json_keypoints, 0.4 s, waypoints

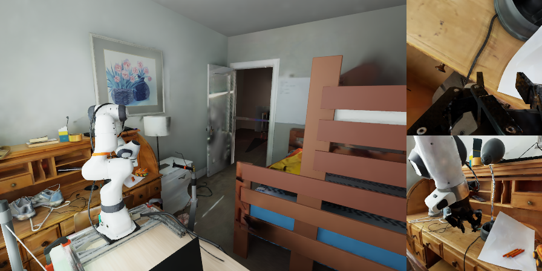R 449 -267 293, 42 15 -90, 60 -78 15, 46. Camera -1081 362 971, 68 -70 -21, -72 -70 0
{"arm": {"points": [398.4, -284.7, 400.5, 428.9, -241.1, 288.1, 468.5, -292.4, 298.1]}}

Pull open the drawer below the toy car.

{"arm": {"points": [335.0, -367.5, 309.3, 386.2, -313.3, 206.8, 403.4, -393.1, 205.7]}}
